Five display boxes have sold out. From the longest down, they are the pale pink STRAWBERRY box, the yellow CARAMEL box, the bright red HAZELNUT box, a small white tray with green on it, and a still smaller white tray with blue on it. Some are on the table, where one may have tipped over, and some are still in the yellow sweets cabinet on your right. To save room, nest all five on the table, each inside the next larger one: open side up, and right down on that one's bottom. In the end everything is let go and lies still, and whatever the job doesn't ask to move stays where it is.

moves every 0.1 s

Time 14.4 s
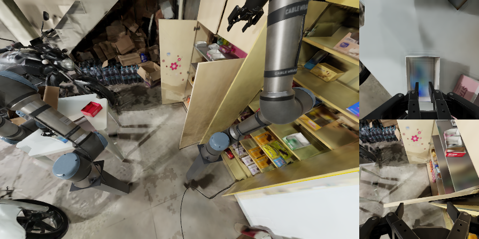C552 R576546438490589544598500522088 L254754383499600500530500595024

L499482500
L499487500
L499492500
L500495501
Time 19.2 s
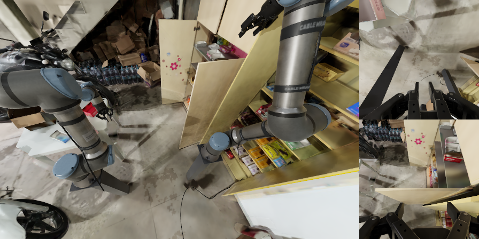C552 R590546427488585550593492537088 L371718402529590469572501569024

R545511445514481489500
R544514441516481487500
R541518437517480485500
R538521435518480483500
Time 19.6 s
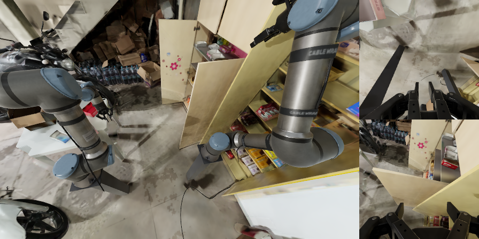C552 R600550413487580559584477549088 L371718402529590469572501569024

R533525433518480481500
R528528433519480479500
R524531434519481477500
R519534436519482475500
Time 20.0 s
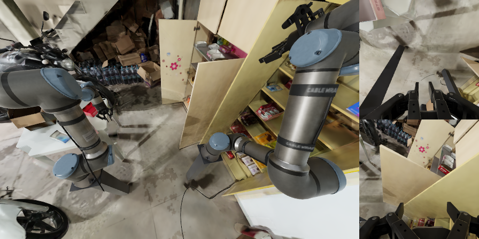C552 R608556397489572569570456557088 L371718402529590469573501569024

R515536439518483474500
R510538442518484472500
R505538446517485471500
R502539451516487471500
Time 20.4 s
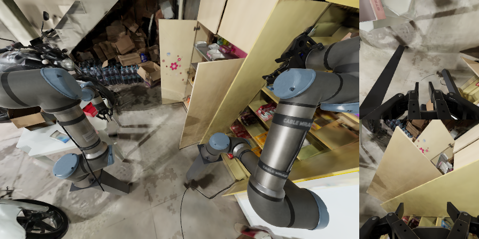C552 R611565382494563578549434557088 L371718402529590469573501569024

R499538456514488471500
R498537462513490472500
R497535467511491473500
R496532472510492475500
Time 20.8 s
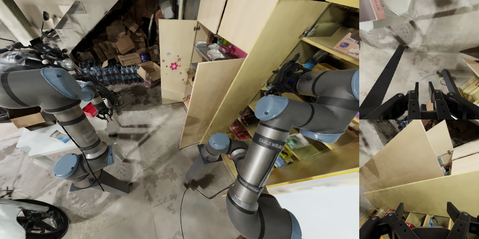C552 R611574372500554584527419552088 L371718402529590468573501569024

R496529477508494478500
R496525482507495481500
R497520486505496485500
R497515490504497489500
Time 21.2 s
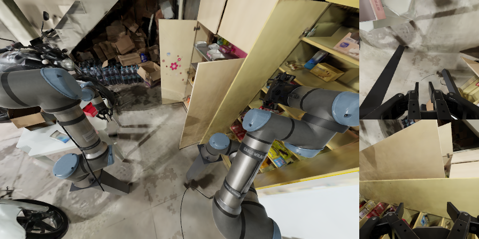C552 R610580368505549587510413548088 L371718402529590468573501569024

R498509494502498493500
R499505496501499496500
R499503498
hold
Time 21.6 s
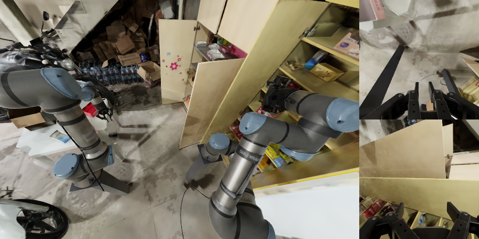C552 R609582366506547588506412547088 L371718402529590468573501569024

hold
hold
R502499503500500499500
R509498510500501496500
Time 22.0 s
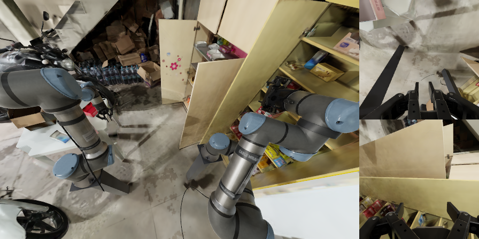C552 R609582366506547588505412547088 L371718402529590468573501569024

R520496520499502491500
R535496533498504485500
R551496544496505480500
R567499553494507474500
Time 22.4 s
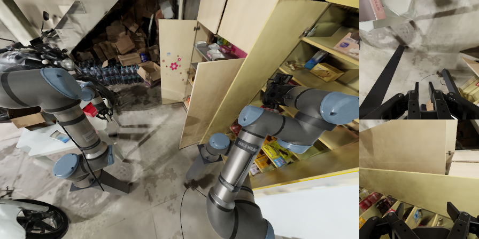C552 R616581373514547587497412548088 L371718402529590468573501569024

R583503558491508470500
R598509560488509466500
R612517556484509464500
R624526549481510462500
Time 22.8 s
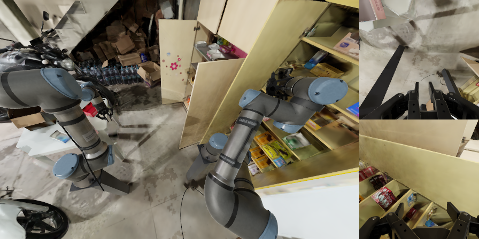C552 R638582387533548581477421556088 L371718402529590468573501569024

R598523534484508471500
R604531525482508471500
R608538515479508471500
R619547505475509470500
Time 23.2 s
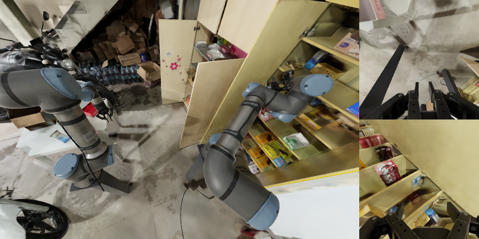C552 R664589395551549571463438569088 L371718402529590468573501569024

R595540501479507477500
R597546491477508477500
R595550481476508478500
R597556472473508478500
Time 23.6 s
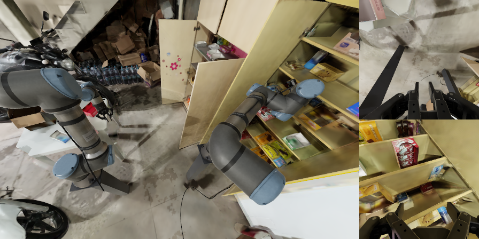C552 R689600393566549557457462582088 L371718402529590468573501569024

R594559464472508479500
R585558460473507482500
R572553459475507485500
R557545463479506489500
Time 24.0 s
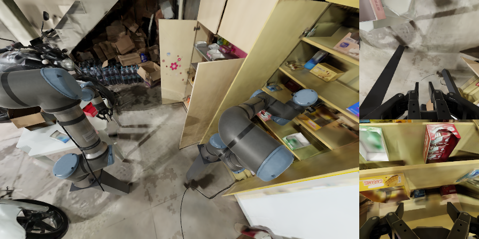C552 R709613384577549542459488590088 L371718402529590468573501569024

R540534471484504492500
R525522481490503496500
R514513489494502498500
R508507495497501499500
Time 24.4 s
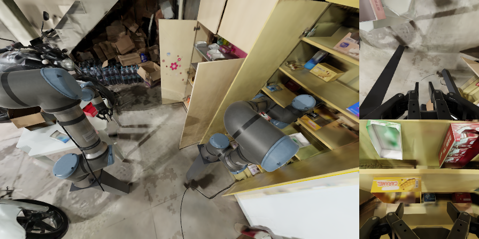C552 R717619379580549535461499592088 L371718402529590468573501569024

R504504498
R502502500
hold
hold
